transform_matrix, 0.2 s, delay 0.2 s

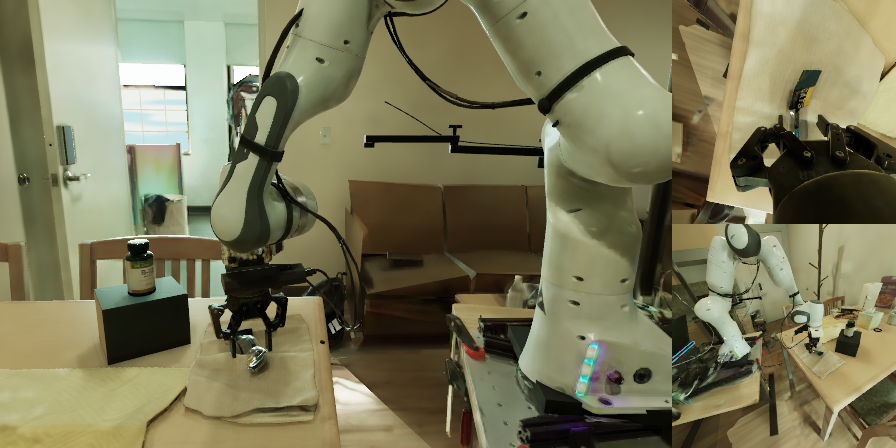R 515 -96 27, -3 3 -100, 83 56 -1, 62. Camera 249 616 434, 15 -96 -22, -99 -16 2
matrix: -0.560 0.828 -0.031 0.515 0.827 0.561 0.031 -0.096 0.043 -0.009 -0.999 0.027; gripper: 0.062

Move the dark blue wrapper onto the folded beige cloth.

matrix: -0.559 0.829 -0.035 0.513 0.828 0.560 0.032 -0.095 0.046 -0.011 -0.999 0.045; gripper: 0.063
